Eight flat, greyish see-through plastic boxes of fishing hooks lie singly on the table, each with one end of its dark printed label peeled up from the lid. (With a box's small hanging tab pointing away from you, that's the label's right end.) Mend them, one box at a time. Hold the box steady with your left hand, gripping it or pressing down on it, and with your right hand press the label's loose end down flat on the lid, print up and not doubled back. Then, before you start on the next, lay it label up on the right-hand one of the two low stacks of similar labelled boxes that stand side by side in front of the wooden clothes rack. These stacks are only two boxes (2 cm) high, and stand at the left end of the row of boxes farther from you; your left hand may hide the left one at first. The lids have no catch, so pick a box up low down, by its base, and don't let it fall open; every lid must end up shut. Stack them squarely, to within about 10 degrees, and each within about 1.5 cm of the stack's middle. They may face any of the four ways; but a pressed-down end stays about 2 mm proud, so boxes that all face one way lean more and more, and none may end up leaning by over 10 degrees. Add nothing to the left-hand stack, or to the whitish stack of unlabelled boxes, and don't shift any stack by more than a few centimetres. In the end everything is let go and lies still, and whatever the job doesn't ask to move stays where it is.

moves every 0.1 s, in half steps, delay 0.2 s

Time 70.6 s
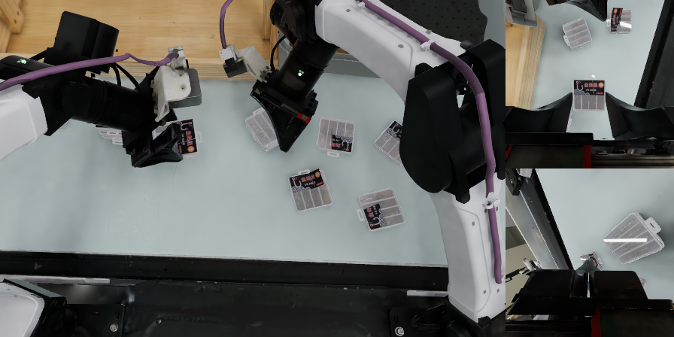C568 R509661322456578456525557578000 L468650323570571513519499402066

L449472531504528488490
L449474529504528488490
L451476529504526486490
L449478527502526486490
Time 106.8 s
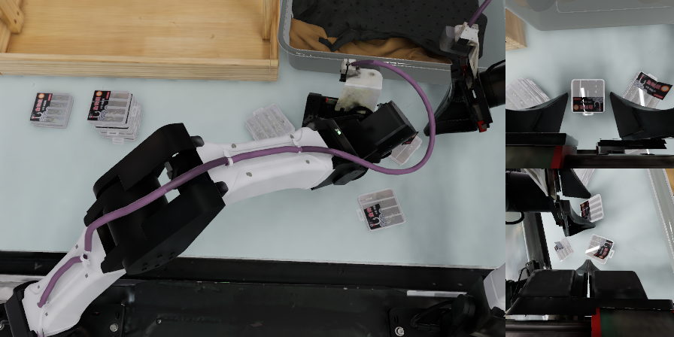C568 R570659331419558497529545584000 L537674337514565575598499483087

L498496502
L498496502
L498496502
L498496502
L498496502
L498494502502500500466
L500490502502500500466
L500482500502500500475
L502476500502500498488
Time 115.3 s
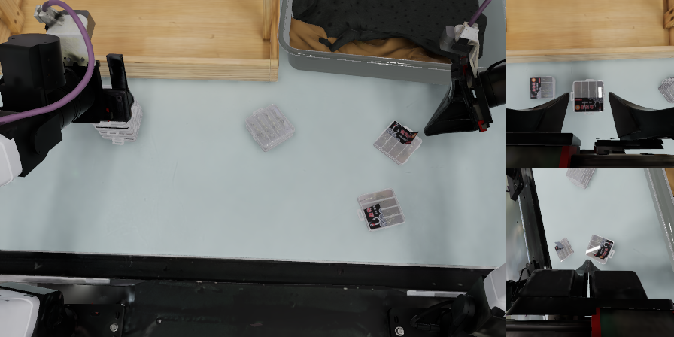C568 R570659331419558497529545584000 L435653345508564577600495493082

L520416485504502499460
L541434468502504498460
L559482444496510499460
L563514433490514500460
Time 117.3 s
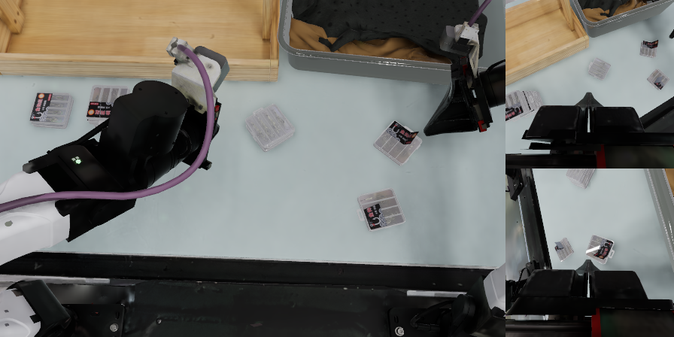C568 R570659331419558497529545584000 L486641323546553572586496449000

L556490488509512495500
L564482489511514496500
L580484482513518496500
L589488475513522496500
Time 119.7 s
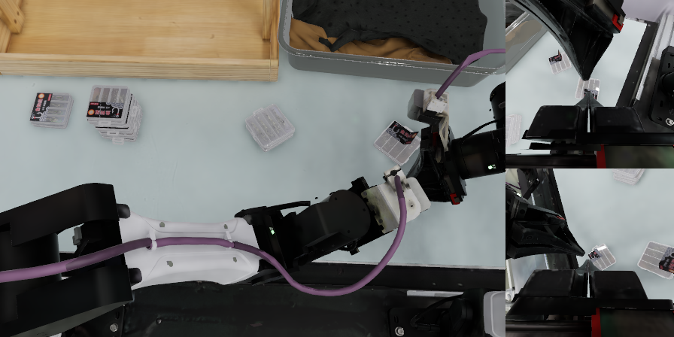C568 R552654300420559500531543585000 L550658295583539540541506409000

R489544492495500503500 L522526489507514497500
R492542497 L512522490504512499500
R494540497493500503500 L507514493504508499500
R495542493491500503500 L503512492502508498500
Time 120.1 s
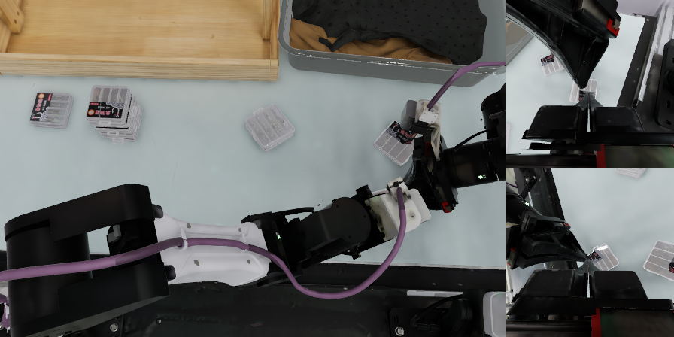C568 R551659299419559500532543585000 L552664294585538538538508408000

R497538493491500503500 L497516495502506502500
R499534494494500501500 L490522497501504504500
R501530494494500499500 L486526498499502506500
R503530492494500499500 L484530502499502506500
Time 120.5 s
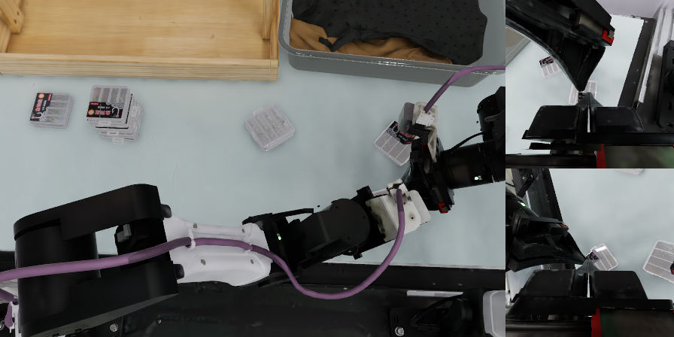C568 R551661299419559500532543584000 L553664294585536537537508408000

R503530490494498499500 L482532501499502508500
R503530490492498499500 L482530501499502508500
R502528488492498499500 L484526500499502508500
R501528490494498499500 L484524502499502506500
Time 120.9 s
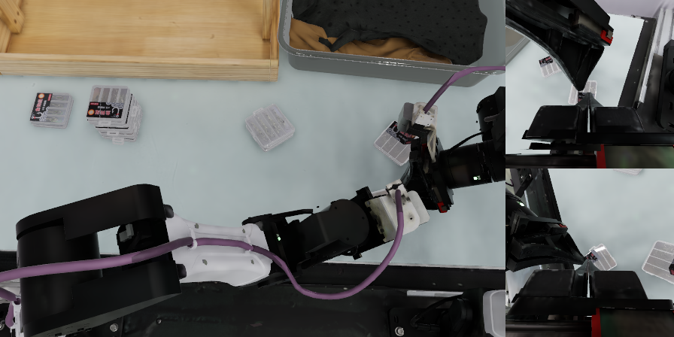C568 R551662300419559500532543585000 L553665294585536537537508408000

R501526490494498499500 L484524502499502506500
R501526490494498499500 L484524502499502506500
R501522490 L488522500499502506500
R501514494 L494514499
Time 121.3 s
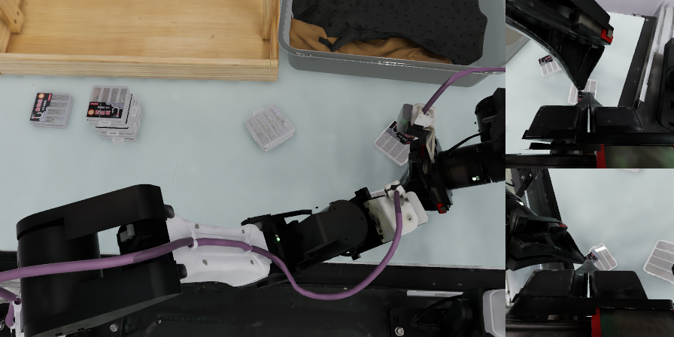C568 R551663299419559499531544584000 L552666294585537537537508408000

R502506498 L498506500
R502504500
hold
hold
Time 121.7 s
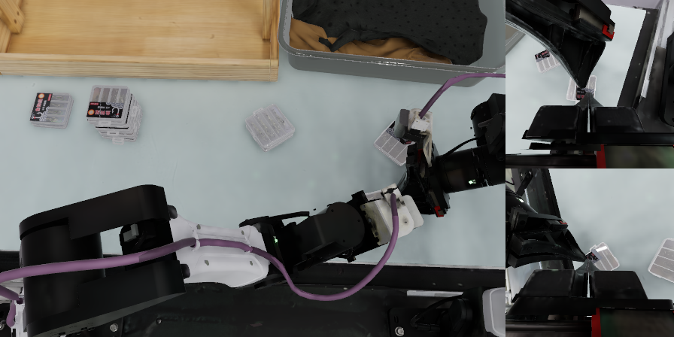C568 R551665298419559498531545584000 L551668293585539536536508407000

hold
hold
hold
hold
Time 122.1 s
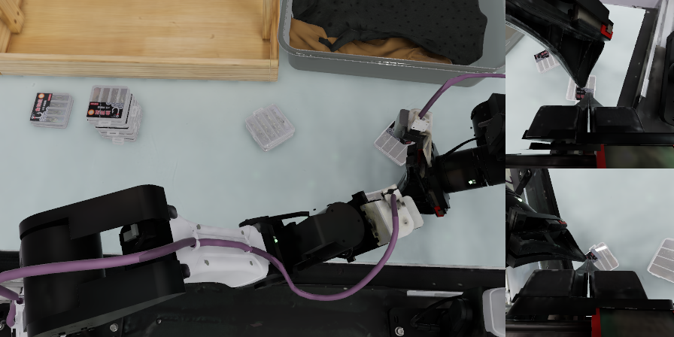C568 R551665298419559498531545584000 L551668293585539536536508407000

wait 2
R500506498 L497510504
R500514498 L497522510502498500500
R500520498 L489532506502498502500
R502522502 L482536501499498506500
R501522506 L481532495499498508500
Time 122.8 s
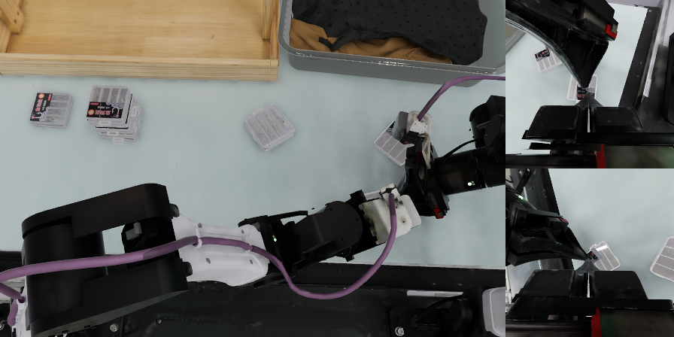C568 R551667297419559497531546583000 L551670294585539536536508407000

R503522509 L477540494496498512500
R496510530506500499500 L475548492496498516500
R488498553508502499500 L473554492495498519500
R482490564508502499500 L471562492495498521500
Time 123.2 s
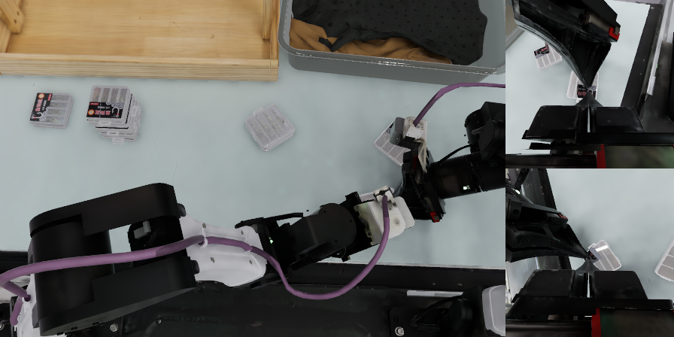C568 R551670297419559496531547583000 L550671294585538537536508407000

R479486572508502501500 L467570491492498525500
R483492562508504501500 L469566491492498523500
R484500552506504503500 L471560492495498521500
R495508536504502499500 L475552492495498519500
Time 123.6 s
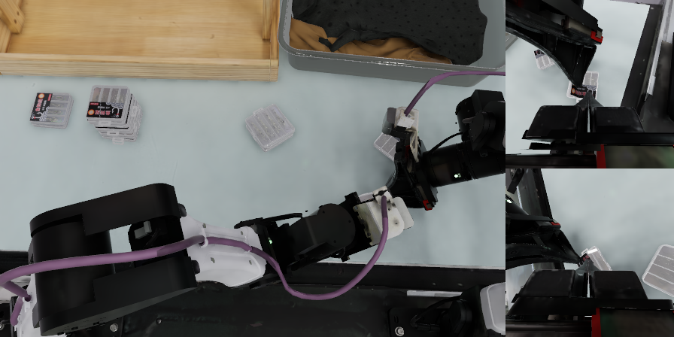C568 R549671303420560496530546584000 L550671294585537537536508407000

R502514529505500495500 L479544495496498516500
R511520522506500489500 L482536495496498514500
R517528519507498483500 L484528496496498512500
R505484519509500493500 L500482502499498504500
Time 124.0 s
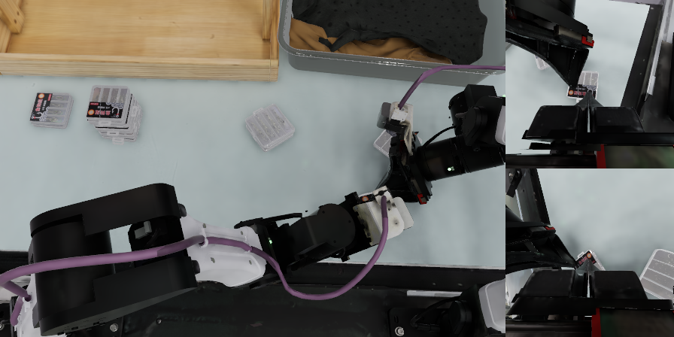C568 R548672305420560496531548582000 L550671294585537537536508407000

R491438521509502505500 L517434507503498494500
R508428529509500505500 L519416507503498494500
R524424540508500503500 L521398507503498494500
R540428544 L528394514495504503540
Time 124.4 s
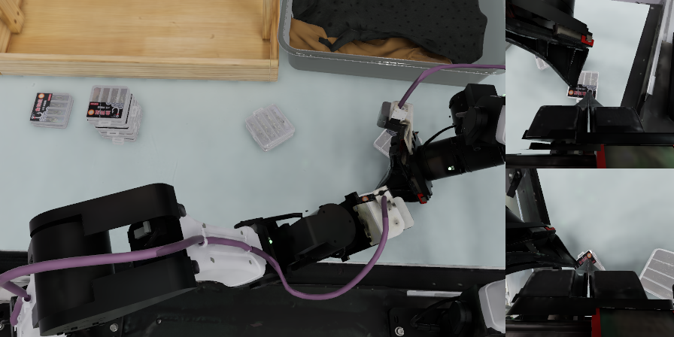C568 R548671305420560496532547582000 L550671294585538537536509407000

R551438538500500500500 L534402519488510514540
R556450533 L534428527481514530540
R556456531496498497500 L524460528476516541540
R558458531 L510496514472518550540
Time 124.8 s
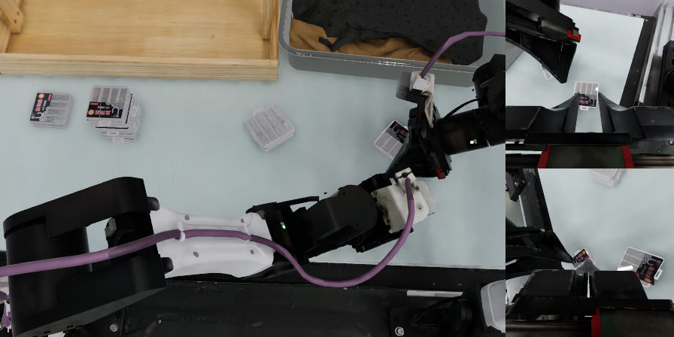C568 R555661314420560499532543584000 L556659298584542534534507406041

R560460533 L500536502469520556533
R554464530 L478592485472516554510
R549470526 L461622474477512547505
R540474518 L456620471482508536500
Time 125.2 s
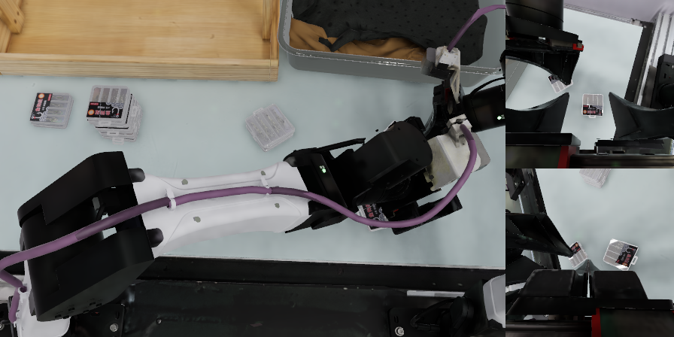C568 R563657321421561499532543584000 L562655304578558524528502404087

R529478510 L471580477489506523500
R532484515 L484554485494504513500
R535490520 L491534491497502508500
R541494526 L495528493
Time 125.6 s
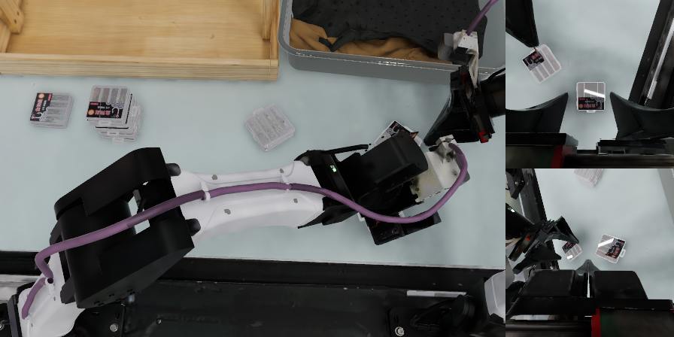C568 R568655324421561498531544584000 L557669302570569518525500403087

R530502515 L497522493
R518506503500500500500 L501516494
R509506497 L501510496
R507508497 L501506496
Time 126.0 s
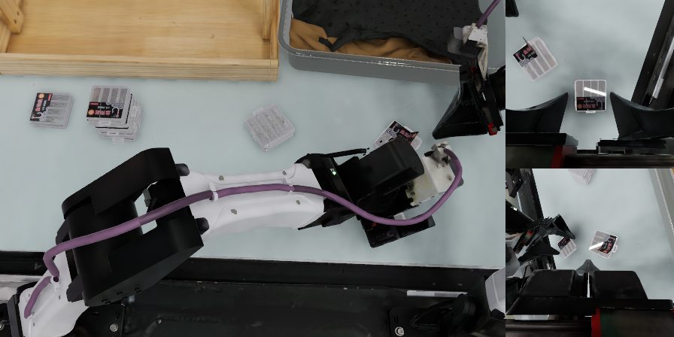C568 R572657328421561497531544584000 L556673301568571517525500403087

R507514497 L501506496
R507516497 L501508494
R502512500 L501508494
R497506504500504502500 L501506492500500500500
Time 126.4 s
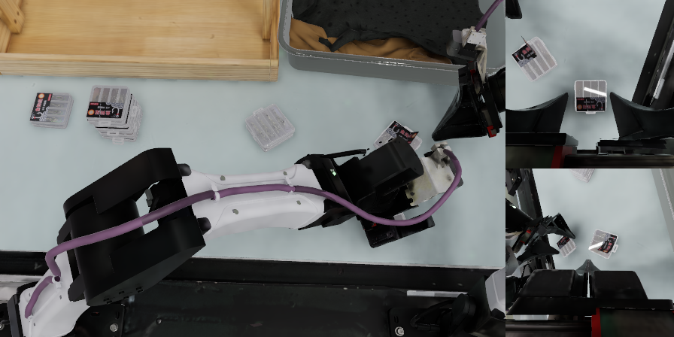C568 R572658327421561497530544584000 L556673301569571517525500403087

R499502504 L501504492
L501504494
hold
hold
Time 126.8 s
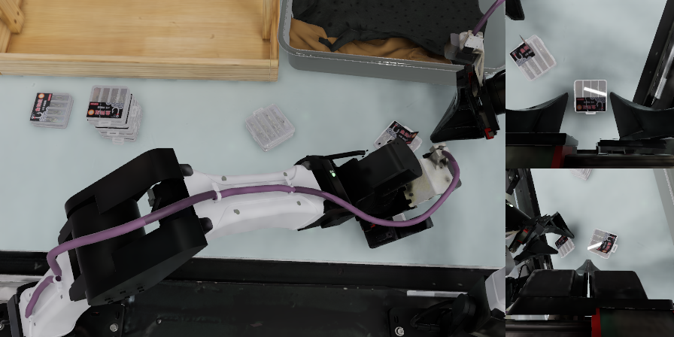C568 R572659327421561497530543585000 L556674301568571517525500403087

hold
R498496500
R498496500
R498496500
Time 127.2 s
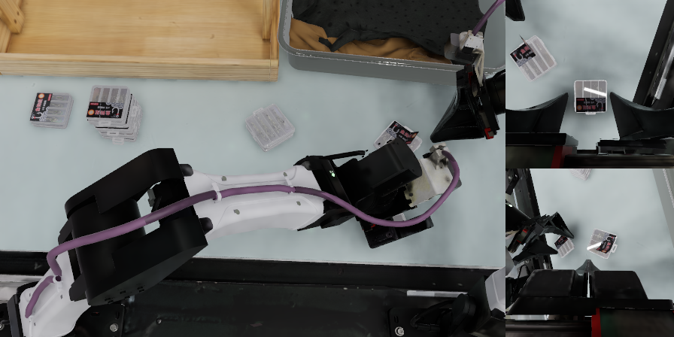C568 R572660327421561497531543585000 L556674301569570518525500403087

R498496502
hold
hold
hold
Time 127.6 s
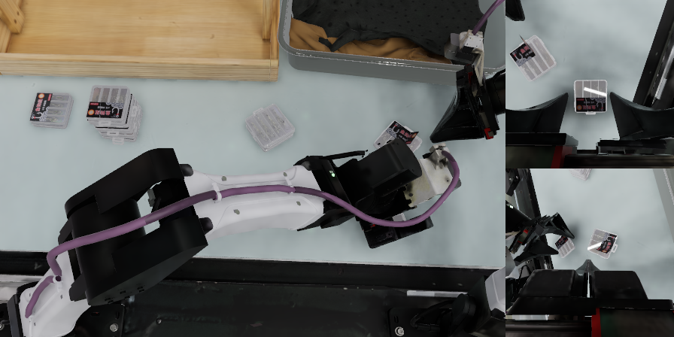C568 R572659327421561498531544584000 L556674301569571517525500403087

hold
hold
hold
L500496498500500500466
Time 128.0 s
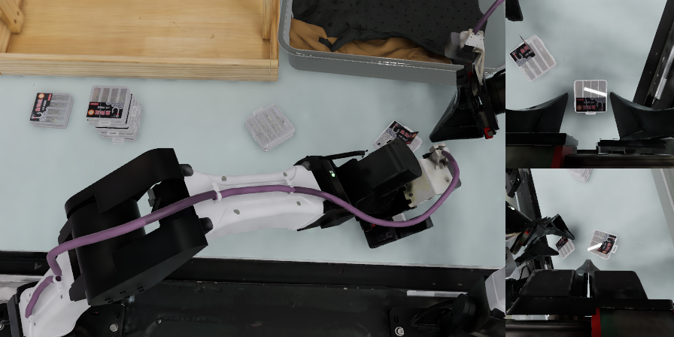C568 R572659328420560498531544584000 L556674301569571517525500403087

L500492498500500500466
L502484498500500500475
L502478498500500498487
L508430501503500494487
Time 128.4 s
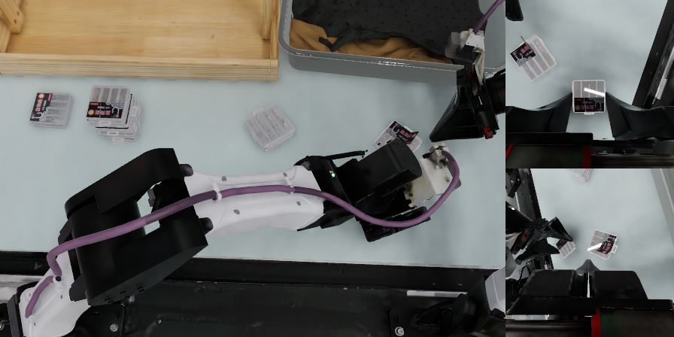C568 R572659328420560498531544584000 L556674301569571518525500403066

L514382502504500488487
L501354508504492488490
L503356509504494486490
L495336518506488485490
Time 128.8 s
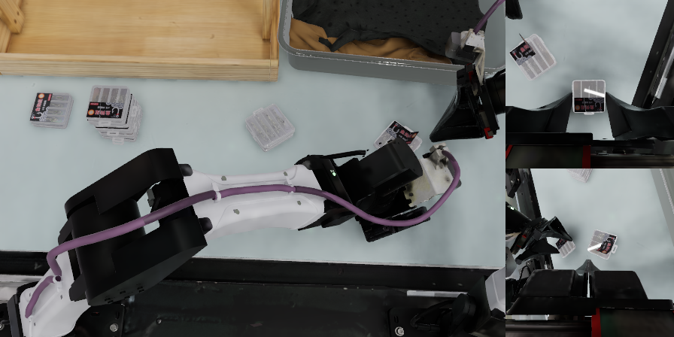C568 R572659328420560498531544584000 L555673301567573517525500403066

L473358520504482488490
L442386524501476496490
L444410520501478496490
L432422522501478496490
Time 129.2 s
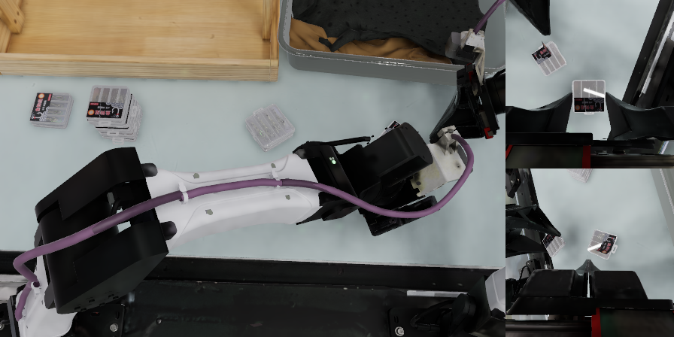C568 R572659328420560498531544584000 L553659302567571522531500405066

L425428529501474496490
L414428536501470496490
L411420539503468494490
L411416541503468492490
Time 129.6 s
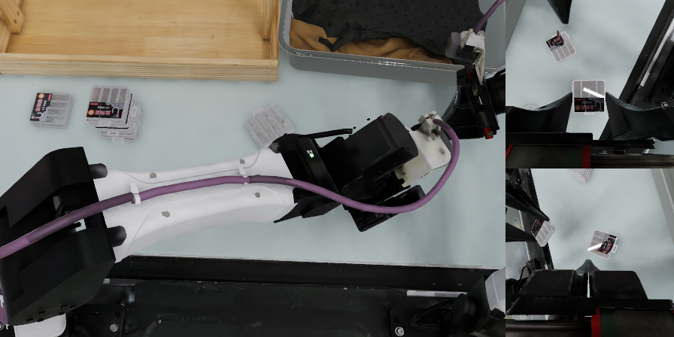C568 R572659327420560498531544584000 L542655303563573527540500408066

L409424541503470492490
L407434539503470492490
L405442538503470494490
L405446538503468494490
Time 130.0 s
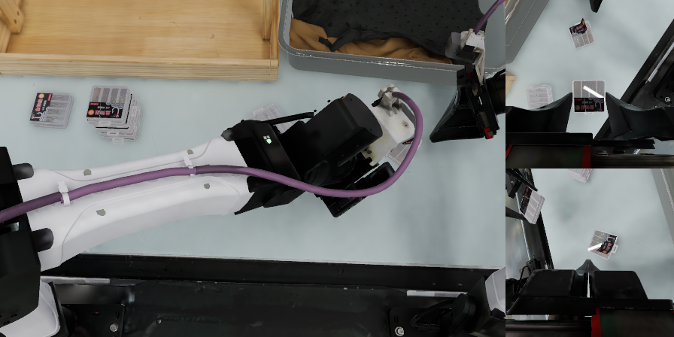C568 R572659327420560498531545584000 L531649308559572535551500414066

L406446536503470494490
L405450538503468494490
L404452536503470494490
L404456536503470494490
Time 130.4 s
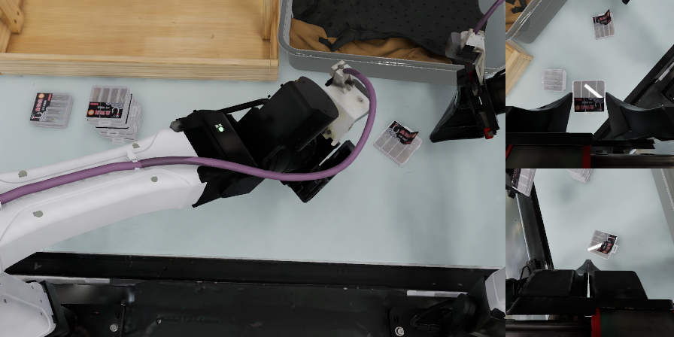C568 R572659327420560498531545584000 L518646313554573543562500422066

L402460534505470497490
L402462534505470497490
L402462534505470497490
L402464534505470497490
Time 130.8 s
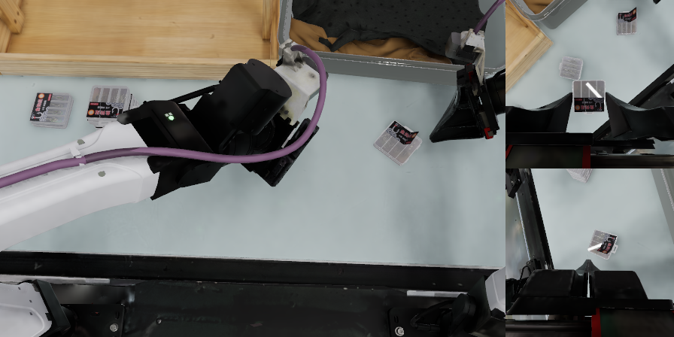C568 R572659327420560498531544584000 L504644318548572550572500431066

L402468534503470496490
L402470532503470496490
L402472530503470496490
L403474528505472497490
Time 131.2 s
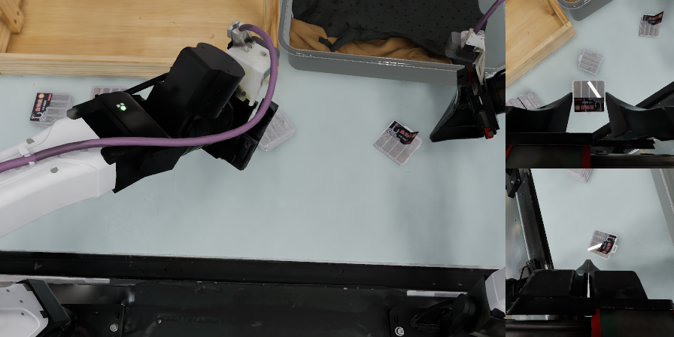C568 R572659328420560498531544584000 L489642324539572557582500443066

L405474526504472499490
L405476526504474499490
L407476528504474499490
L405480526504476499490
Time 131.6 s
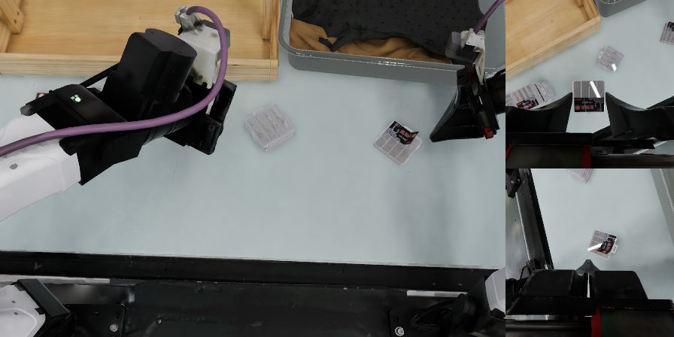C568 R572659328420560498531544584000 L477641328532572561589500454066

L407480524504478499490
L411480525504480499490
L415478526506482499490
L421482531507484497490
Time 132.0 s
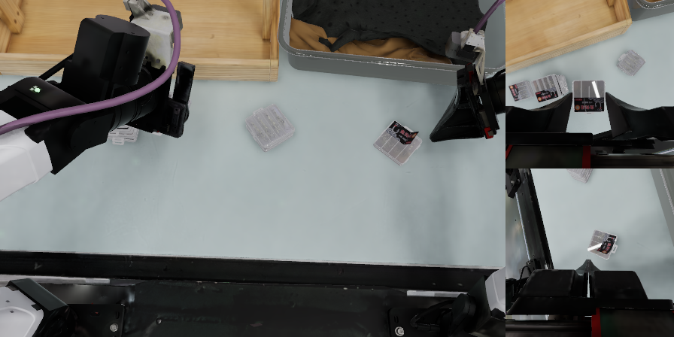C568 R572659328420560498531544584000 L462641333522572566595500469066

L424484533509484495490
L424490537507484497490
L430496538507484497490
L451494531507490497490
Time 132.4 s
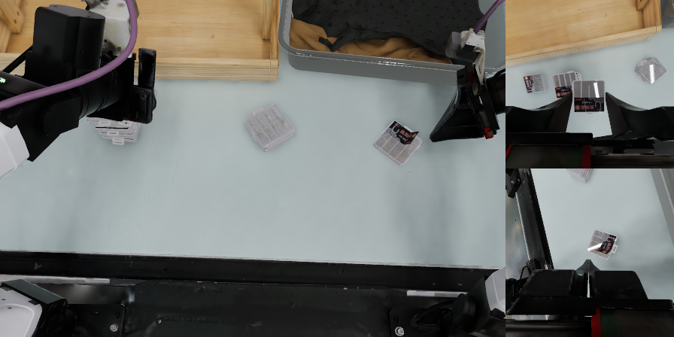C568 R572659328420560498531544584000 L449642338513573567598500481066

L459504528506494499490
L468508524506498499490
L466508523506498499490
L475502520506500499490
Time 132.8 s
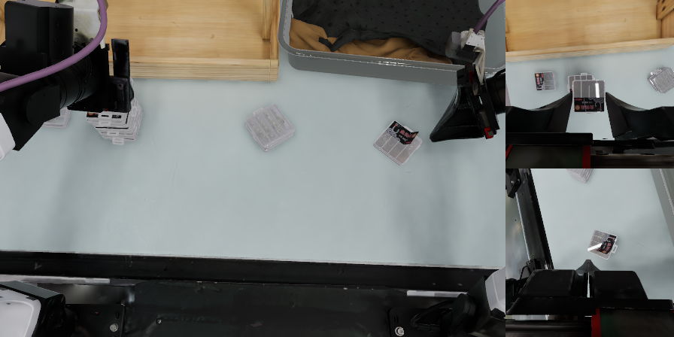C568 R572659328420560498531544584000 L439645342506573569600500490066

L487502516507502497490
L498502514507506497490
L500506512507506497490
L500506512506504499490
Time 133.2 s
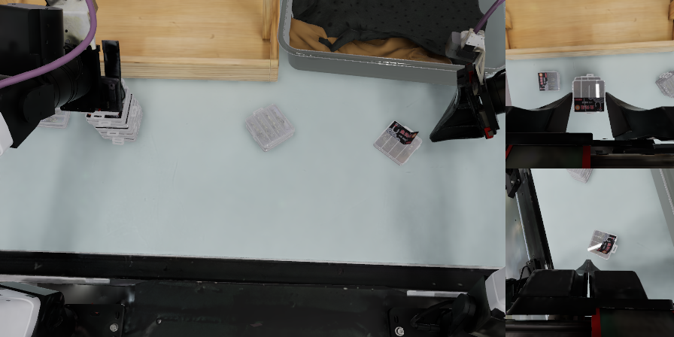C568 R572659328420560498531544584000 L436647343505573569600500493066

L500504512508504499490
L500504512508504499490
L498500512508502499490
L498496514508500499490
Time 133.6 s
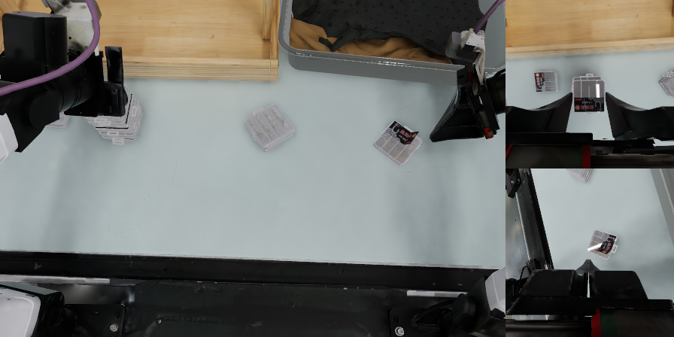C568 R572659328420560498531544584000 L436650343506573568600500492066

L498490514506500499490
L498486514506500499490
L498486512506500499490
L498484512506500499490
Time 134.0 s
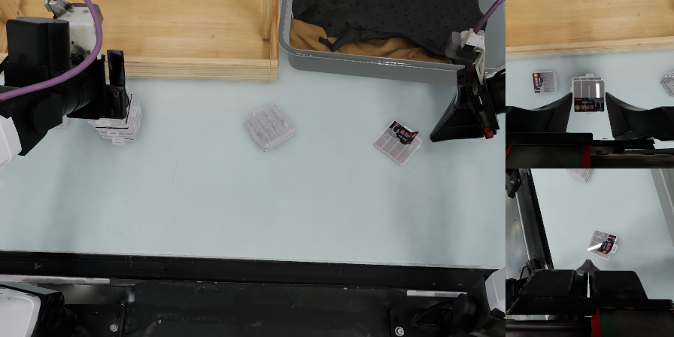C568 R572659328420560498531544584000 L436652343506573568600500492066

L498484512506500499490
L499484510506500499490
L499486508
L497486508
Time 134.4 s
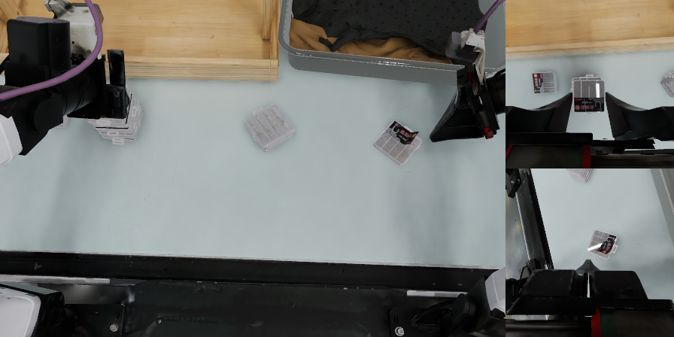C568 R572659328420560498531544584000 L436652343506572569600500492066

L499488506
L499490504
L501490504
L501490504
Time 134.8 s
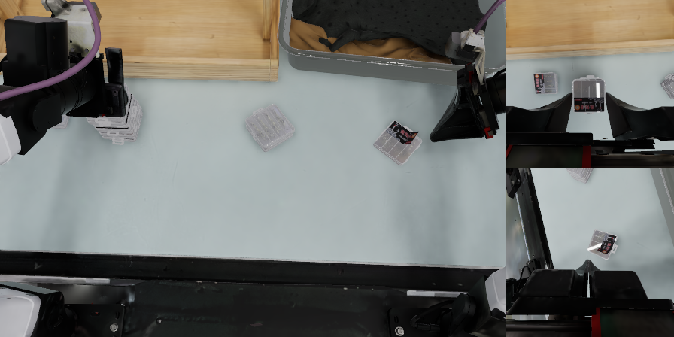C568 R572659328420560498531544584000 L435652344505572569600500493066

L504490503
L502490502
L502490502
L502492502
L502492502
L502494502
L500496502
hold
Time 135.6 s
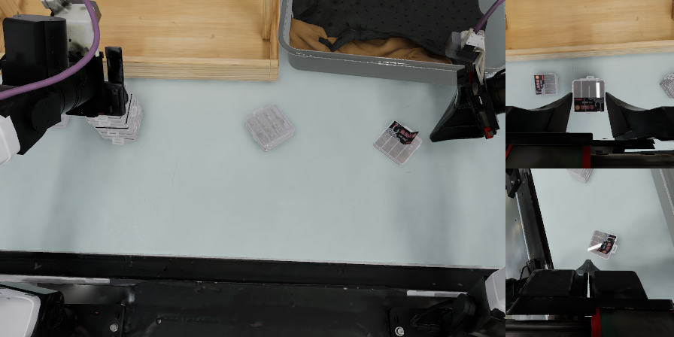C568 R572659328420560498531544584000 L436651344506571570600500492066

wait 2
L500508500
L500514500
L500514500500500500514
L500514498498500500505
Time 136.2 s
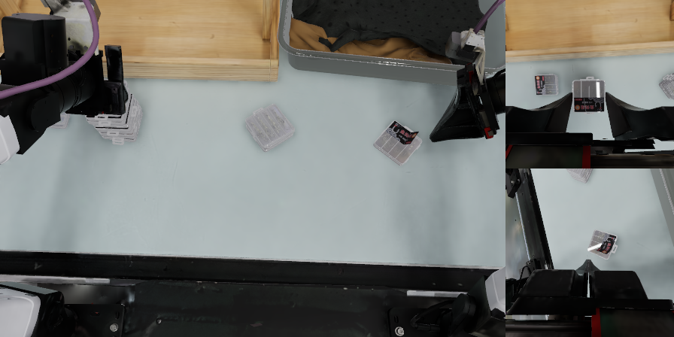C568 R572659328420560498531544584000 L436650345506570571600500492066

L499518494
L500522490
L498518490494500501511
L498514490494500501511
